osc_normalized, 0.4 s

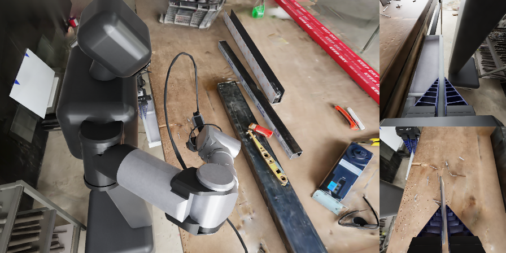R 287 -9 46, -11 63 -77, 99 15 -1, 11. L 58 274 -68, 10 -79 -60, -99 -12 0, 14. Camera 151 -557 871, 11 61 -79, 98 -18 0

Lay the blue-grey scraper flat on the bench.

[-0.006, 0.043, 0.029, -0.276, -0.053, 0.010, 0.98, 0.000, 0.000, 0.000, 0.000, 0.000, 0.000, 1.00]
